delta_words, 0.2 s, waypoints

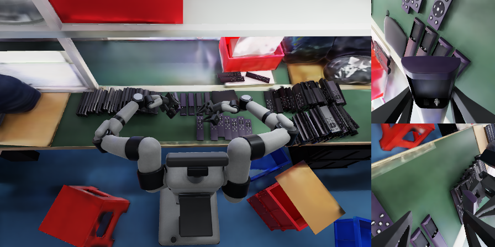R 93 1017 561, -83 54 -14, -55 -73 41, 57. L -42 1056 657, 67 71 21, -61 69 -38, 41. Camera 1194, 1 89 45, 100 -1 0

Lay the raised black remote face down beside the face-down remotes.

R right 9 down 32 away 9 tipaway 5 ccw 4 tipright 14 open 1 L left 7 down 31 away 30 tipaway 5 cw 6 tipleft 16 close 11
